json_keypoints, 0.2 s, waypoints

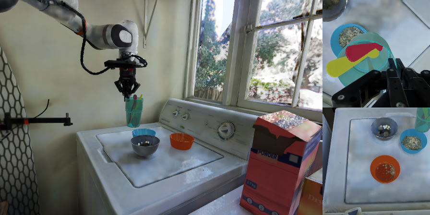R 563 266 220, 1 3 -100, -63 78 1, 4. Camera 252 -489 326, 56 81 -17, 83 -56 6
{"arm": {"points": [561.9, 262.7, 340.2, 570.6, 256.7, 220.1, 555.9, 275.1, 220.4]}}

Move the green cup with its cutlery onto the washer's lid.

{"arm": {"points": [594.7, 315.6, 340.2, 603.2, 308.1, 220.4, 590.2, 323.3, 220.2]}}
